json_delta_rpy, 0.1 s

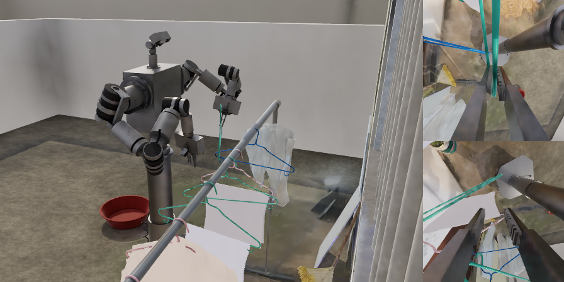R 310 -255 1427, 4 18 -98, -91 41 4, 26. L 304 194 1483, -20 -22 -95, -95 -18 24, 7. Camera 930 -1742 2125, -31 89 -34, 94 33 0

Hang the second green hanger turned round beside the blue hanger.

{"right": {"position": {"x": 2.5, "y": -1.3, "z": -2.5}, "rotation": {"roll": -0.1, "pitch": 0.1, "yaw": -3.6}}, "left": {"position": {"x": -1.1, "y": 0.8, "z": -5.8}, "rotation": {"roll": 0.6, "pitch": 0.5, "yaw": 4.4}, "grip": 0.00}}
